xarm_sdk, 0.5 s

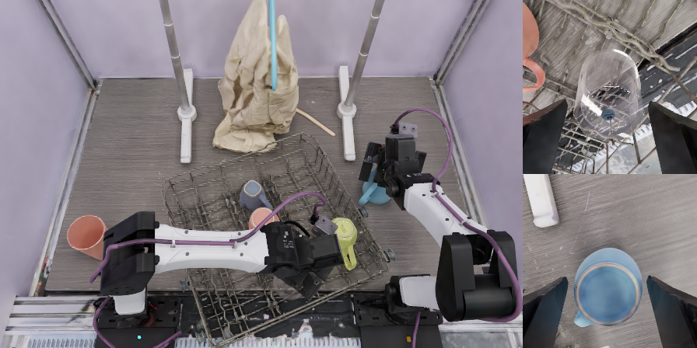R 329 -315 92, 69 -18 -70, -25 -97 0, 86. L 70 -60 96, 29 -22 -93, -63 -77 -1, 88. Camera -167 -4 977, 49 1 -87, -1 -100 -2
right.set_servo_cartesian([329.3, -315.2, 91.7, -179.6, -45.3, -14.9])
right.set_gripper_position(823)
left.set_servo_cartesian([70.3, -59.9, 95.6, -179.2, -21.1, -39.6])
left.set_gripper_position(841)

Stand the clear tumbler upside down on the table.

right.set_servo_cartesian([326.3, -314.5, 88.6, -179.5, -44.3, -15.0])
right.set_gripper_position(846)
left.set_servo_cartesian([70.2, -63.8, 89.5, -179.3, -20.9, -39.6])
left.set_gripper_position(294)
